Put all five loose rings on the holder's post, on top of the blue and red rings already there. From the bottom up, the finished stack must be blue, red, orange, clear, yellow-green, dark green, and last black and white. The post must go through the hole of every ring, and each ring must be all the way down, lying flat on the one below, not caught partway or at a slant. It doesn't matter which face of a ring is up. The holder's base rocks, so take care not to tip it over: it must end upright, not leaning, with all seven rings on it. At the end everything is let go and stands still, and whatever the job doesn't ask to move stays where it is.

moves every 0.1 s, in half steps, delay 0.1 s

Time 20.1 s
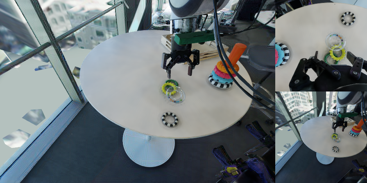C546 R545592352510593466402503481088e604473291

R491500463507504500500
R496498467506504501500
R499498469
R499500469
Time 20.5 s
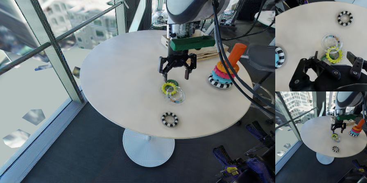C546 R542594350509594468402504483088e604472290

R497500469
R497502469
R495500470
R500498474
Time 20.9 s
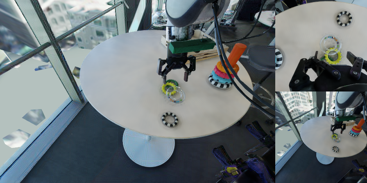C546 R541595348509595469402504483088e603472289

R502496477
R503494479
R504494481
R504494481
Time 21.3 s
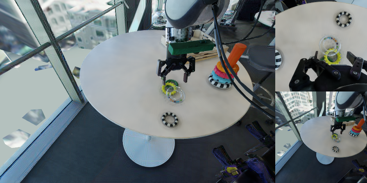C546 R541596347509595469401504483088e603472289

R504492483
R503492486
R503492493
R503496498
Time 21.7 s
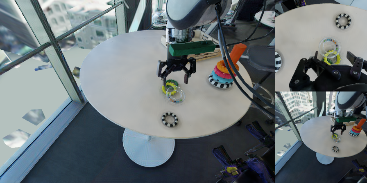C546 R541595345508595469401503484088e604471288

hold
hold
R499504503
R499504503
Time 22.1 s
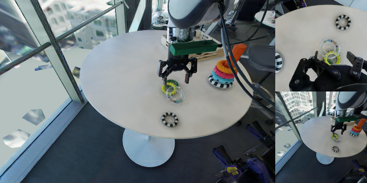C546 R541595344508595469401503484088e604470287

R499502503
R499502503
R499502503
R499502503
R499502503
R499502503
R499502503
R499502503
R499502503
R499502503
R499502503
R498502504
R498502504
R498500504
R500514500
R504528495
R507540488
R509544485
R508536483
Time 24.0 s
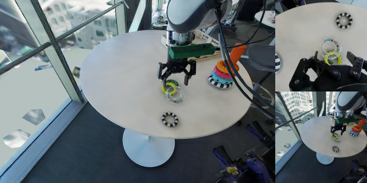C546 R541598345508595469401504484088e603471288

R507530481
R504522481
R503518482
R503512482
